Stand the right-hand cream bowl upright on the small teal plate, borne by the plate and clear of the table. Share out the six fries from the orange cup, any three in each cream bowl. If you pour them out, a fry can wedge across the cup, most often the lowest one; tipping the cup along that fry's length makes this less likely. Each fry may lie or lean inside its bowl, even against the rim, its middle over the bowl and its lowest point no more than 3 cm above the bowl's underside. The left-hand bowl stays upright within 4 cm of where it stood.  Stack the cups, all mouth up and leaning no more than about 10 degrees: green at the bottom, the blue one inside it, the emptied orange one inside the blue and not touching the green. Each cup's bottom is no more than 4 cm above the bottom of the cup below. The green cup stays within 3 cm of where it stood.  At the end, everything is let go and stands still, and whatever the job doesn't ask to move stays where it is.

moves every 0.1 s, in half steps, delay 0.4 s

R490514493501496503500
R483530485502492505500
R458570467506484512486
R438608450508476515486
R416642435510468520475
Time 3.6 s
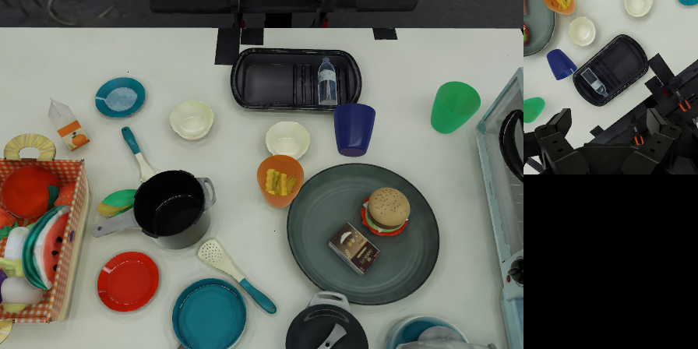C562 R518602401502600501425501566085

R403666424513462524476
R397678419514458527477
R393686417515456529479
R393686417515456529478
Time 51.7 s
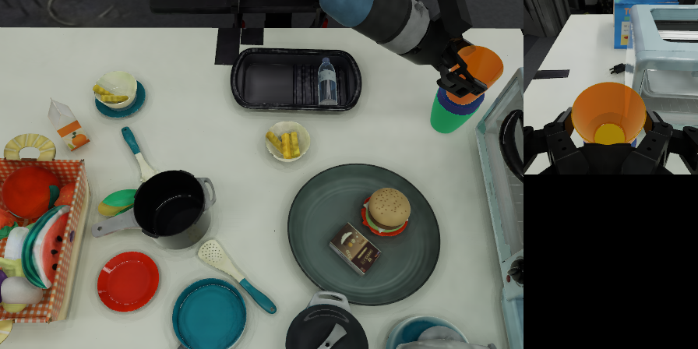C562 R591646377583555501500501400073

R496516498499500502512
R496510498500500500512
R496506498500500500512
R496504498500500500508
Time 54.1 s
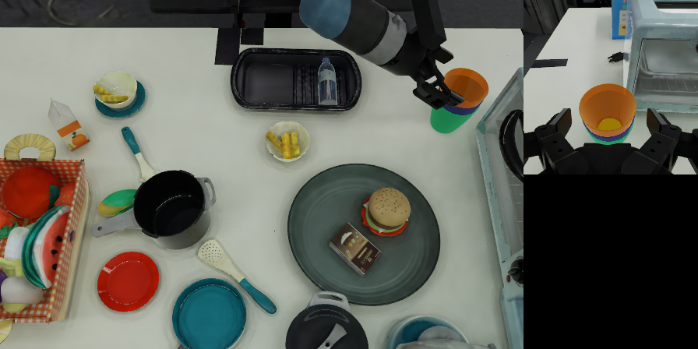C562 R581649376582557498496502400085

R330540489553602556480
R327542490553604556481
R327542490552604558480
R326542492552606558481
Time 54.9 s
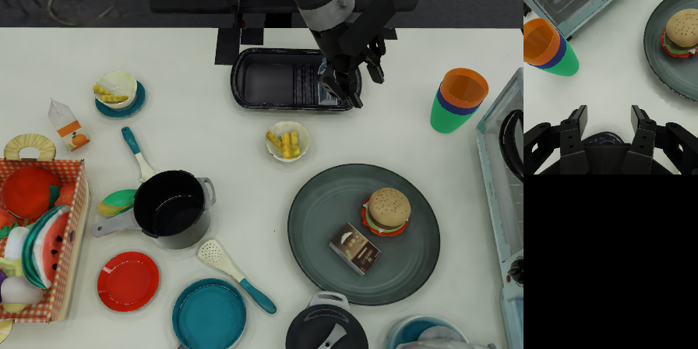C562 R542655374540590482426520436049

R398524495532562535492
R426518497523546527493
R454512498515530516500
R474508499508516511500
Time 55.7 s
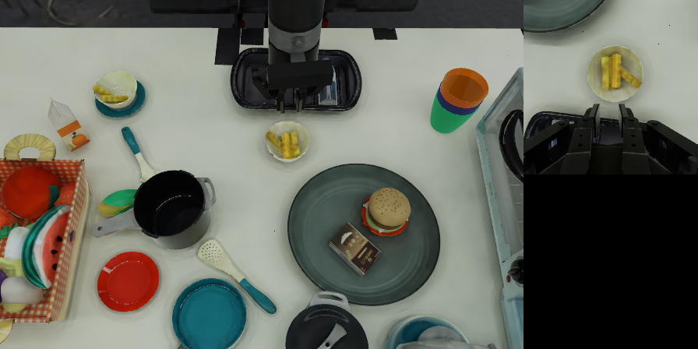C562 R513662372501600499400501494023

hold
hold
hold
hold
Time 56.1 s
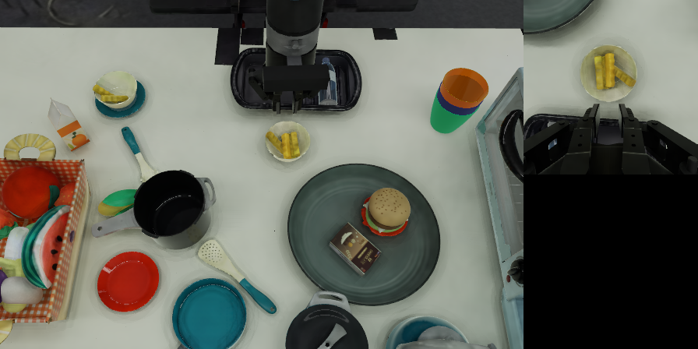C562 R513662372500600500400500495023

R500502496500484500500
R497504492498466499500
R494508484496436498500
R491512478495408497500
R487516472495388496500
R484518468495376496500
R482518464494368495500
R482518464494366495500
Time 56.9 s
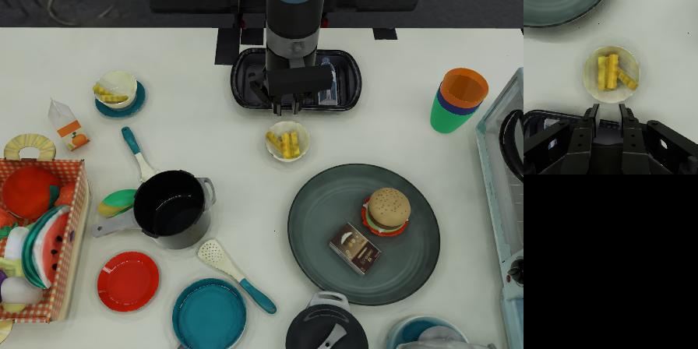C562 R513663372500600500402500483023

R482520464494370495500
R483522467494374495500
R486528473495402497500
R490536480495426497500
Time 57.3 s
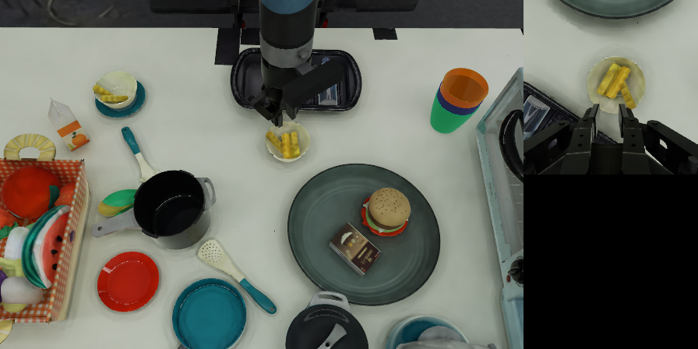C562 R511665368503600499426501432023

R494536486496454498500
R495532491498474499500
R495522496498488499500
R495514497
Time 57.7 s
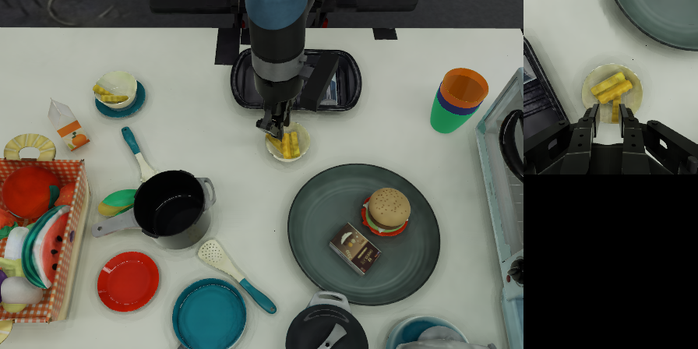C562 R510668364506600499466501406023

R496508498
R496504500
R497504501
R497502501
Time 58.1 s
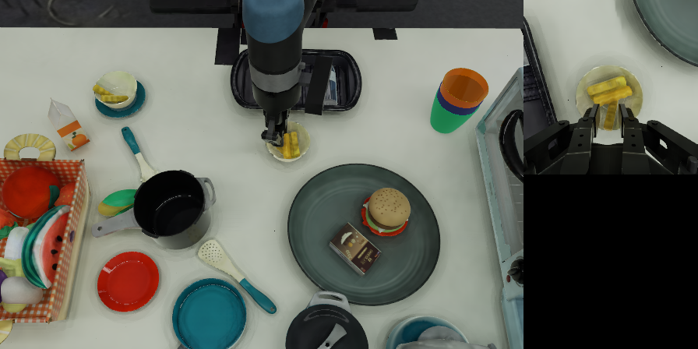C562 R509672363506600498477500403023

hold
hold
R499504502
R499504502
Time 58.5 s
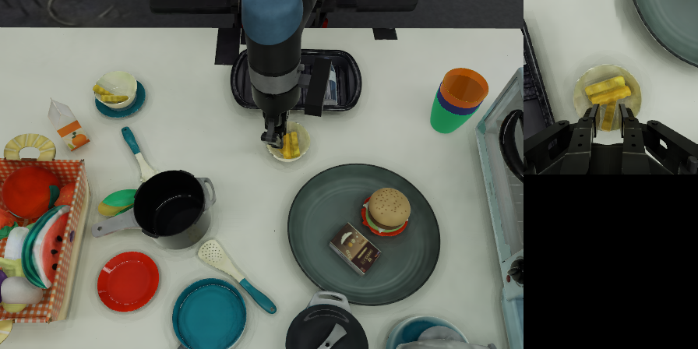C562 R509673363506600498477500403023

R502506501
R502506501
R502506501
R502506501
R502506501
R503508499
R503508499
R503506499500500500477
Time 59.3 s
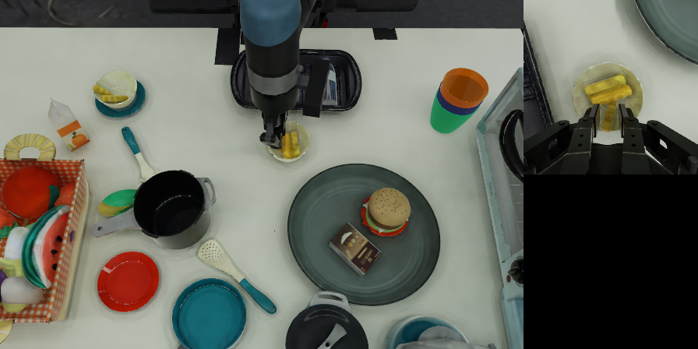C562 R509673363506600498477500403023

R503504499500500500477
R504502500500500500477
R504500500
R503500499500500500491
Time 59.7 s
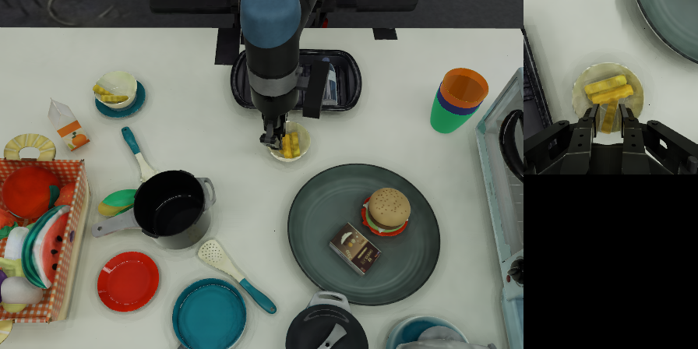C562 R509674363506600498477500403023

R503500499500500500491
R503500499500498500491
hold
hold
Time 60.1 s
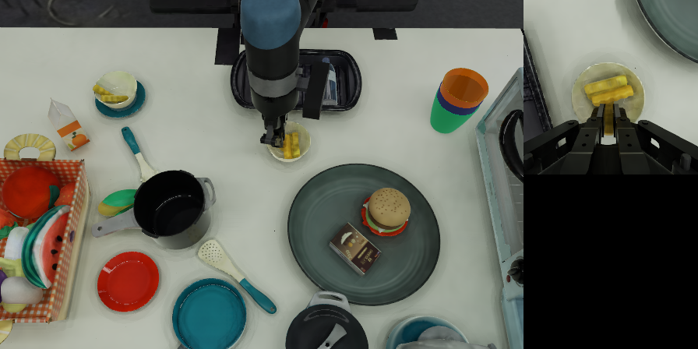C562 R509675363507600498476500403009

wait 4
R496490500
R490482502
R480462504
R471442506
R447424512501500498491
R427410518
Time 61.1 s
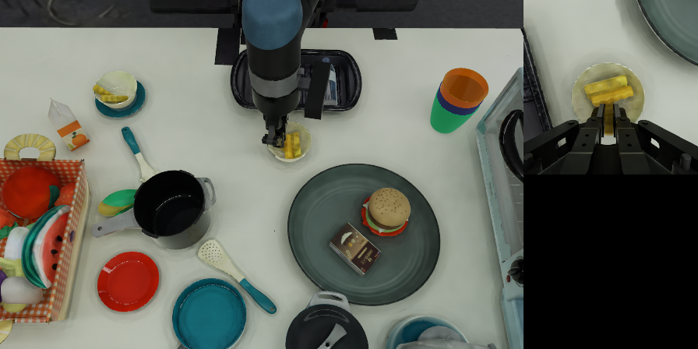C562 R510674363507600498478500403009

R388424535504494491491
R354442550507490486491
R325462564511484481491
R307478573513482477491
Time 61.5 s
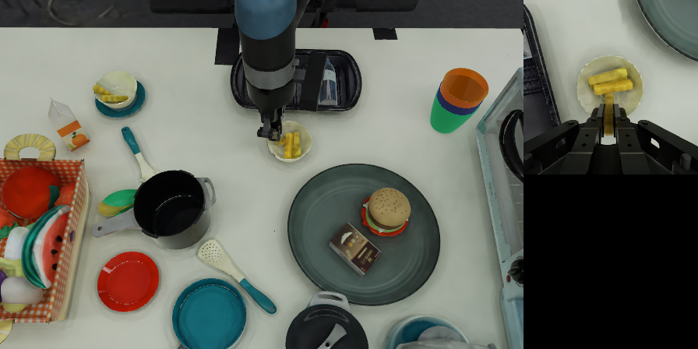C562 R506668364507600499478501402009

R298486578514480476491
R295490581512478475491
R294492583513478473491
R293494584513478473491
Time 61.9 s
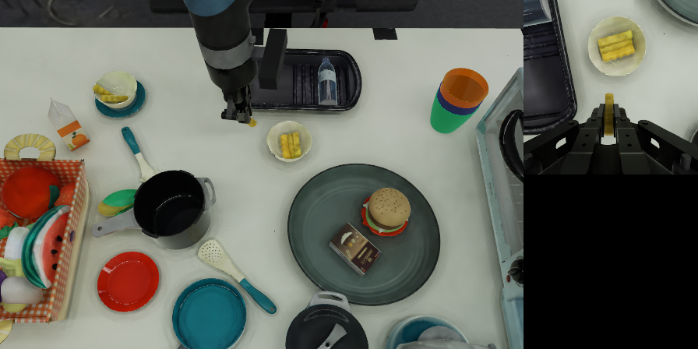C562 R489662370513599504483506402009

R292494586515478474491
R292496586515478474491
R316514578513482477491
R341532568511486481491
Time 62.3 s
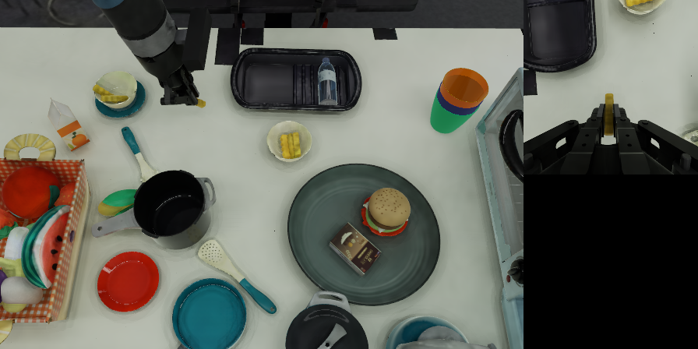C562 R465661380523597511493513401009

R383550550506490487491
R419562534503494493491
R449558522
R470548512
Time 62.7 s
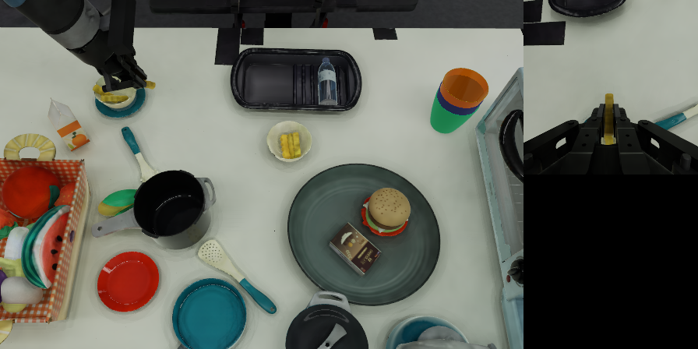C562 R441662389532593519504519402009

R483532507
R488518506
R492510503
R494506504
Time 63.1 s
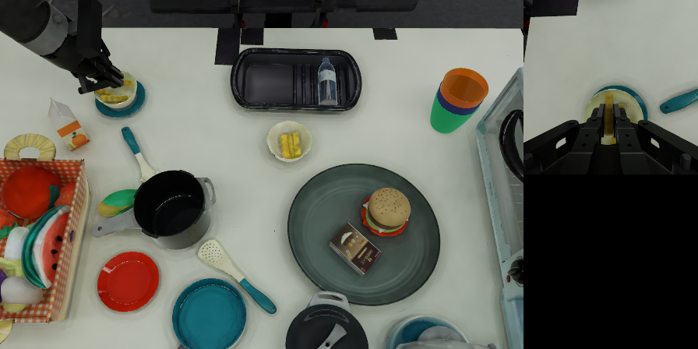C562 R433669393534591522507520402009

R496504505
R496502505
R496500503
R498500504
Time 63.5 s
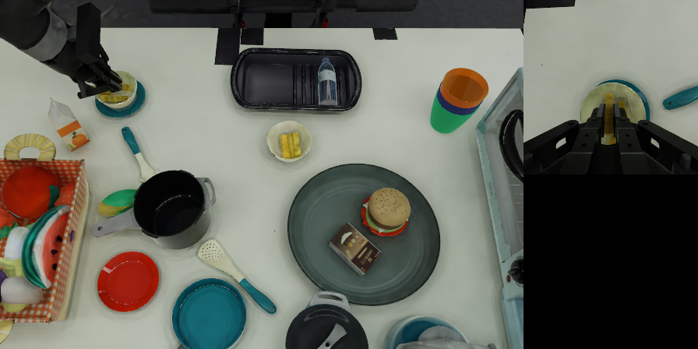C562 R432671393534591521508520402009

hold
hold
hold
hold
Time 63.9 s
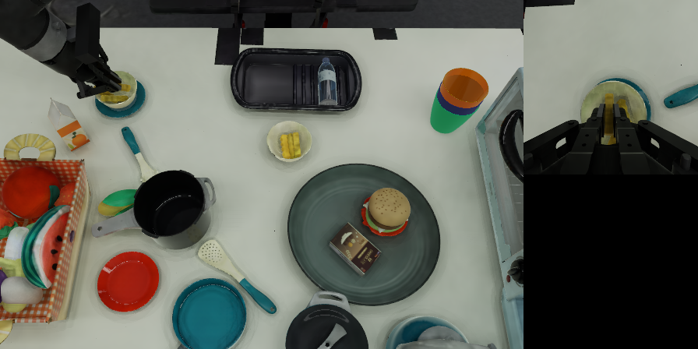C562 R431671393534592521507520402009

hold
R501498498500500500514
R501498498500500500514
R501474498500500500514
R501452498500500500514
R508416497500500500505
R514386494
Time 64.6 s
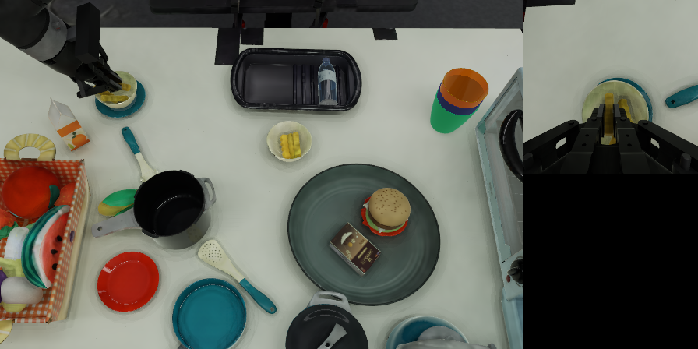C562 R431671393534592521507520402009

R537372487
R558368481
R561388480
R558408481
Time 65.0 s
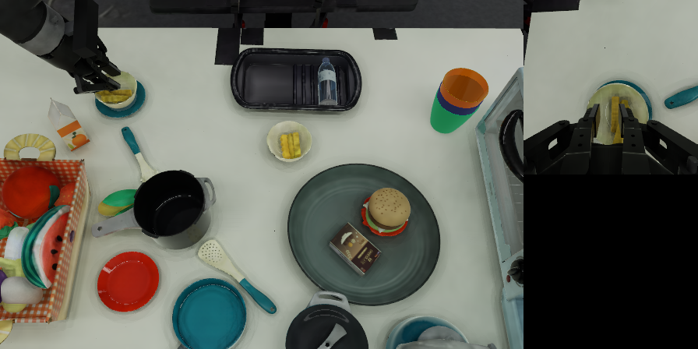C562 R432665394534591522507521402023

R542438487
R527460491
R515478492
R507488495
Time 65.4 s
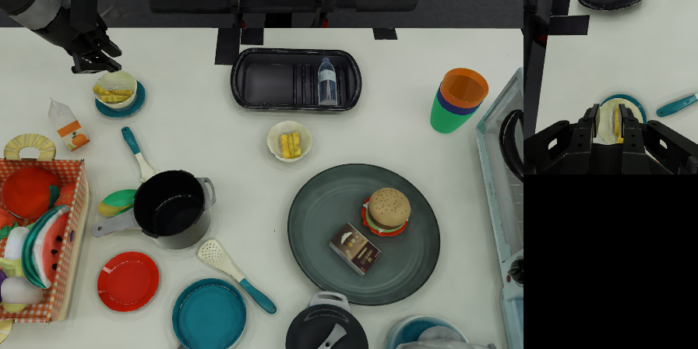C562 R438651392535591522507521402023

R503492495
R500494496
R499496497
hold
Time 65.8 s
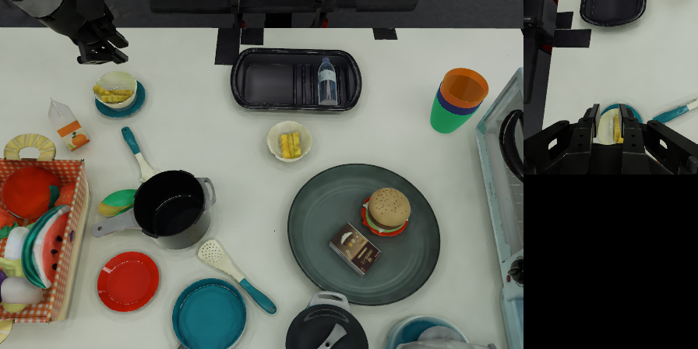C562 R441647391534591522507521402023

hold
hold
hold
hold
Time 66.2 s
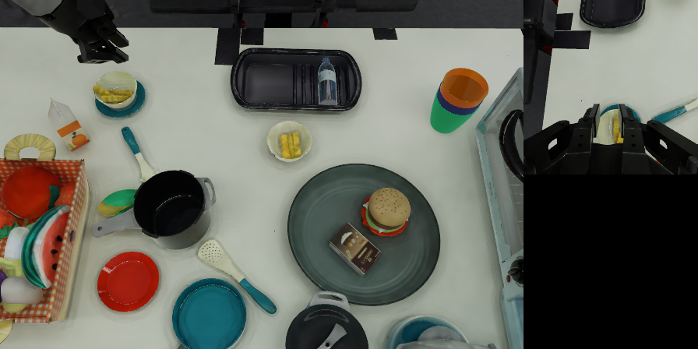C562 R442646391534591522507520402023

hold
hold
hold
hold
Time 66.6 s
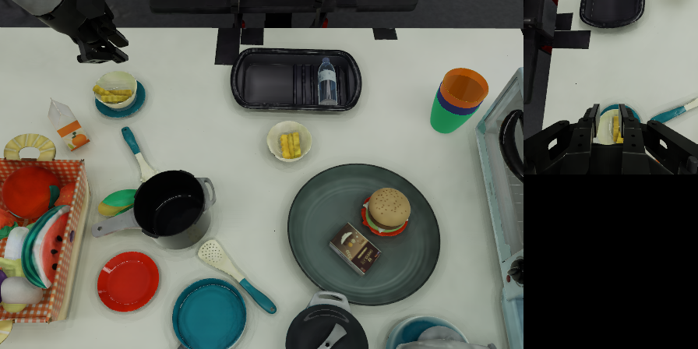C562 R442646391534592522507520402023

hold
hold
hold
hold
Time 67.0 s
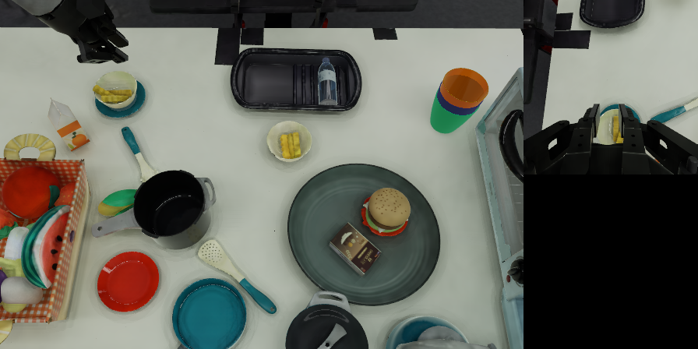C562 R441646391534592521507520402023

hold
hold
hold
hold
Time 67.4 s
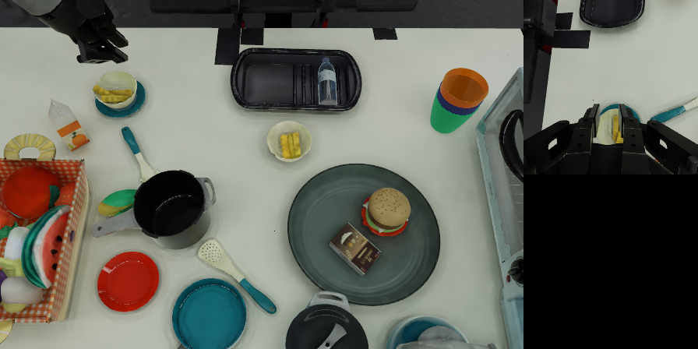C562 R441646391534592521507520402023

done
